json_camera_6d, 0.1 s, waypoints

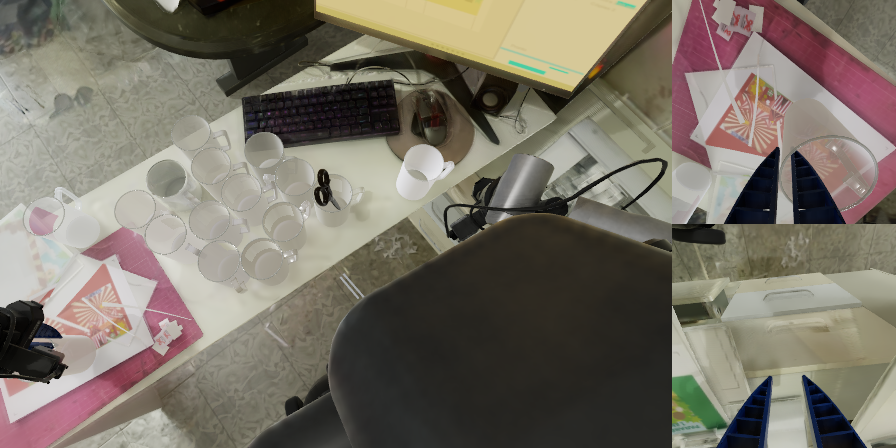R 352 -37 945, 18 4 98, -56 -82 14, 30. L -512 208 740, 8 28 96, -35 91 -23, 11. Camera 889, 0 -25 -97
{"right": {"position": [0.352, -0.037, 0.945], "rotation": [-0.810, 0.575, 0.120, -0.560, -0.817, 0.138], "gripper": 0.030}, "left": {"position": [-0.512, 0.208, 0.740], "rotation": [0.932, 0.321, -0.171, -0.354, 0.906, -0.233], "gripper": 0.011}}

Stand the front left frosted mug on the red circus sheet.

{"right": {"position": [0.352, -0.037, 0.946], "rotation": [-0.812, 0.572, 0.120, -0.558, -0.820, 0.131], "gripper": 0.030}, "left": {"position": [-0.511, 0.206, 0.737], "rotation": [0.933, 0.317, -0.170, -0.350, 0.907, -0.234], "gripper": 0.028}}
